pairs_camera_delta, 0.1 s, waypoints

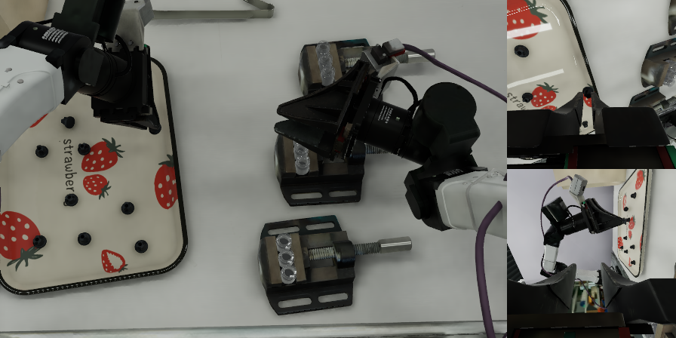R 42 -66 757, -92 -37 16, -1 42 91, 40. L -149 -71 857, 30 7 95, 95 -2 -30, 10. Camera 857, 2 -37 -93

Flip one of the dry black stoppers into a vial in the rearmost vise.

R: position x=-5 y=-4 z=+1 rotation rx=+1.5 ry=-0.1 rz=+0.9 grip=+1 | L: position x=+14 y=+0 z=-28 rotation rx=+0.0 ry=+12.1 rz=-3.5 grip=-10
